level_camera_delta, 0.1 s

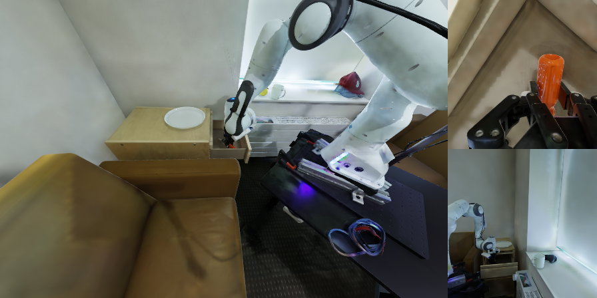R 75 629 636, 4 100 1, -76 4 -65, 30. Camera 682, 4 72 69, 100 -5 0

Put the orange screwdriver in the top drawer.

R495517501499502504470
